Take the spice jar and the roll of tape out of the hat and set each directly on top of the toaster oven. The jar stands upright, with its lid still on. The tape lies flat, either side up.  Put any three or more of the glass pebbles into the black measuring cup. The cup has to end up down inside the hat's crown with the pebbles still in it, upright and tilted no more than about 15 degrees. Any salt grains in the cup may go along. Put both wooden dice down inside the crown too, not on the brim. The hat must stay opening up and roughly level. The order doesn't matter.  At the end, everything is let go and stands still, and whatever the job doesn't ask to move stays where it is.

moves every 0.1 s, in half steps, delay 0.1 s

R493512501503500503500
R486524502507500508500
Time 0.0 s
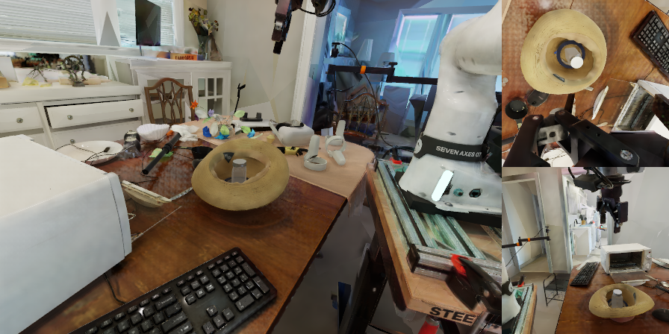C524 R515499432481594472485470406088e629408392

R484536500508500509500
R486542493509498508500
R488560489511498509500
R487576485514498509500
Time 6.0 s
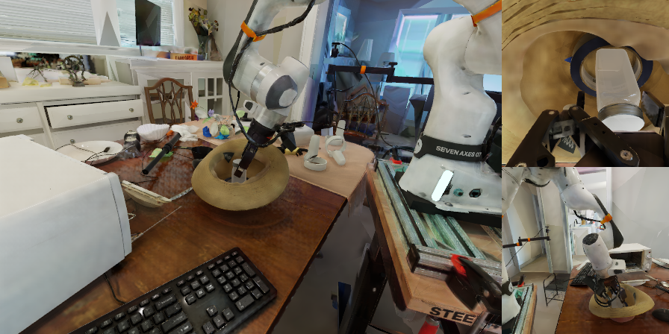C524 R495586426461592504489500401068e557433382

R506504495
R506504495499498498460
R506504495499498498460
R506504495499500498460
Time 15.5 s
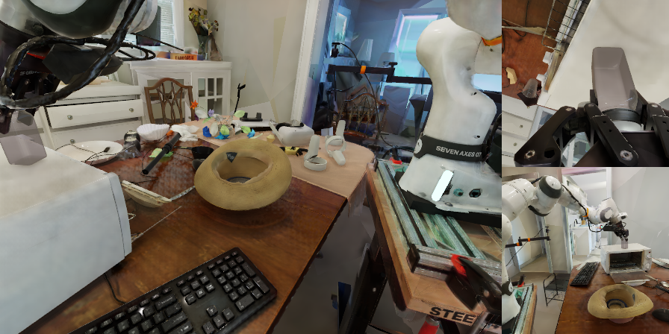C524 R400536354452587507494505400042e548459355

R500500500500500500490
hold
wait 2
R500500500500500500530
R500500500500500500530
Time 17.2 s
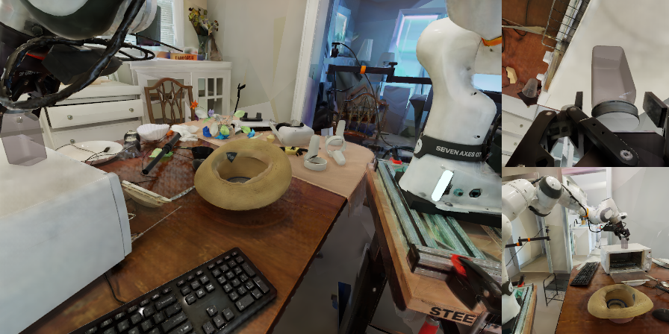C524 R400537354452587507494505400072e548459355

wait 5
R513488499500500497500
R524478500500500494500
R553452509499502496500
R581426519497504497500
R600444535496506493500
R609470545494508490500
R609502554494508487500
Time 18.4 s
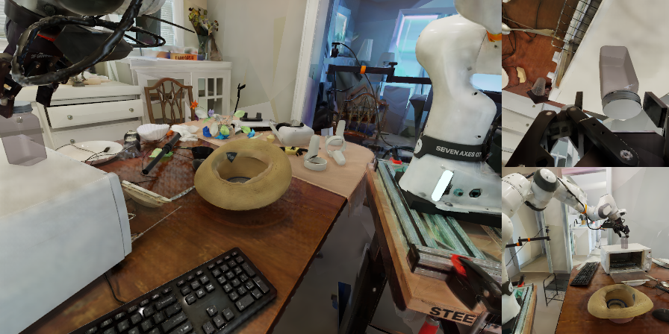C524 R406530357452587509491505401072e552451354

R604522560495506488500
R601528560497504487500
R597526559496504490500
R596520554495504488500
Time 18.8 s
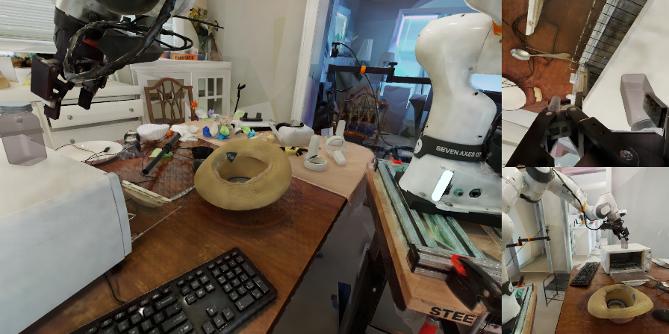C524 R418534367458590510485504401072e558442354

R594516553495504488500
R593514551494502490500
R592514553494502490500
R592516553494502490500
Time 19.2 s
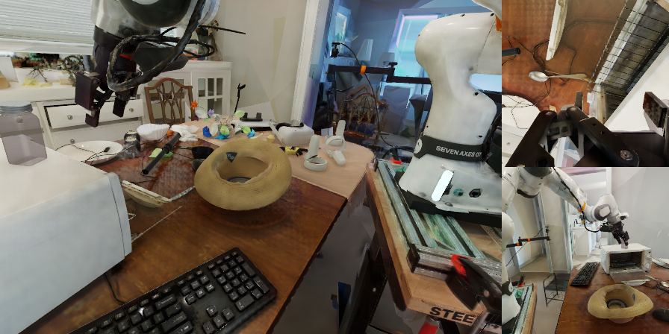C524 R429539376464593511481504402072e561437356

R589514552495504491500
R587514551493504492500
R586514549493504492500
R585514548492504491500
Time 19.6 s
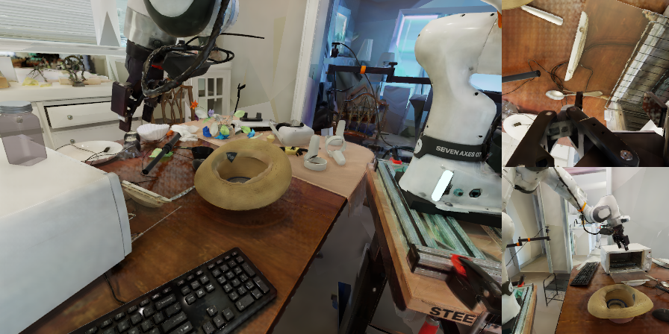C524 R440543385470595511476504403072e564433359

R586512549492504491460
R585512551492504491460
R582512551492504494462
R580512549492504494471e529460541
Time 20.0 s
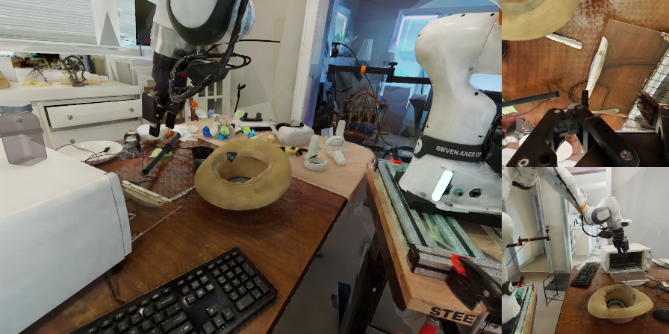C524 R451548394476596512472505404055e566430362

R580514549492504494480e526462544
R579512550491504492489
R577512552491504492500
R576512553491504492500
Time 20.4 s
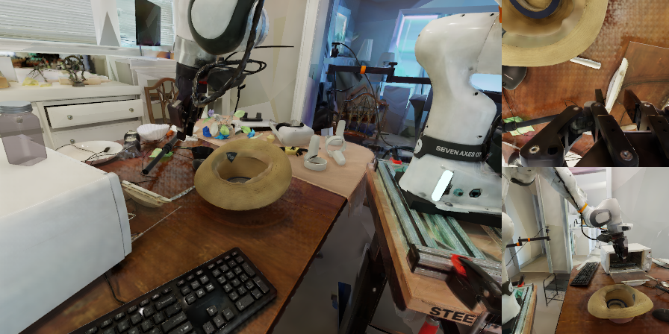C524 R462553403482598511467505406031e568427365

R573512550492504494500
R575512551492504494500
R575512551492504494500
R573512553492504494500
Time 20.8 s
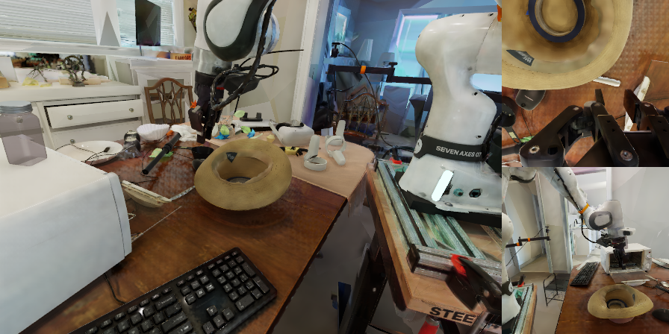C524 R473557412488599510463505407031e569425369

R572512554492504494500
R572514554492504494500
R570512553492504494500
R570514553492506494500
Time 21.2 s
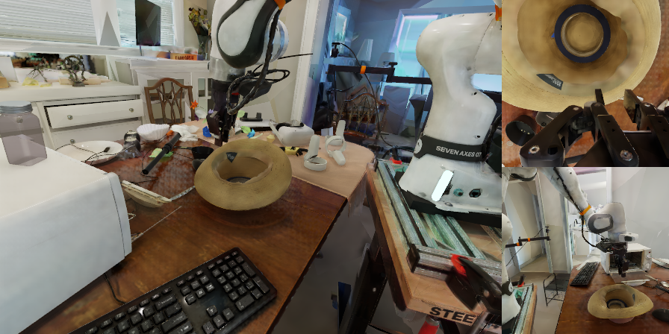C524 R484562421494599510460506409031e569424372

R570514553490506495500
R566512548490506495500
R548504533490504498500
R534510523492504499500
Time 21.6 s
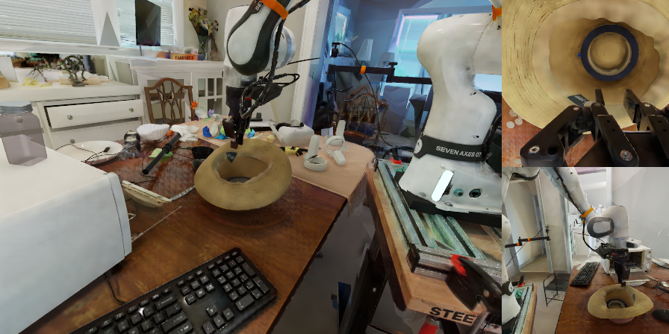C524 R495566430500600509456508410031e568424375

R523514514491502502500
R518518511493502504500
R513520512494500502500
R509520516
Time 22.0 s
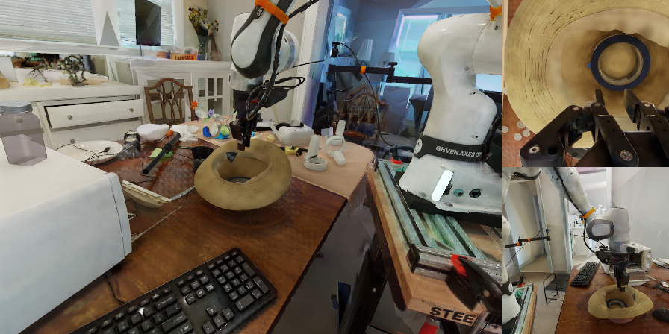C524 R499569433502600507454507411031e567424377

R506518516
R503516516498500504500
R502514514
R504510510498500501500
